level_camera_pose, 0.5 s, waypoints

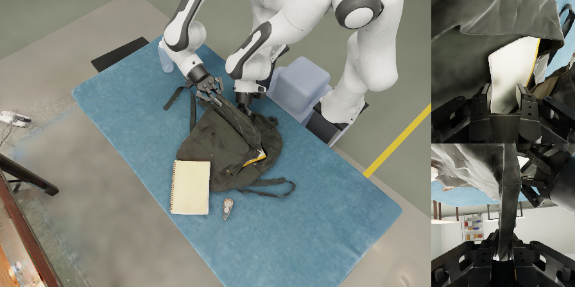R 17 882 644, 63 32 -71, 77 -9 64, 10. L 115 1036 612, -5 65 -76, 31 -71 -63, 36. Camera 1093, 0 89 46, 100 0 0
R504720411563532429577491564010 L529759403495565424531429437036

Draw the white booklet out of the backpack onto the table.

R504720411563533430576491564000 L529762403496566425530429436036
